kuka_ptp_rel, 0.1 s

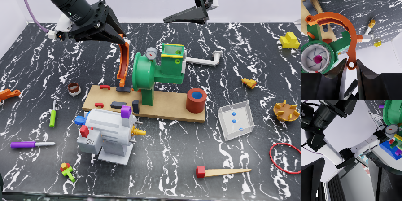R joints 19 112 104 -48 -60 77, 360 -3 278, -3 90 -43, -60 -36 -72, 83. L joints -13 112 97 -58 24 -98, 404 113 157, 18 -46 -87, 97 -8 25, 18. Camera -104 -8 483, 67 5 -74, 6 -100 -2

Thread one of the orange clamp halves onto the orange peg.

R: GRIP(83.1)
L: PTP_REL {A1 0.07, A2 -0.06, A3 -0.10, A4 0.12, A5 0.09, A6 -0.06}
L: GRIP(0.0)
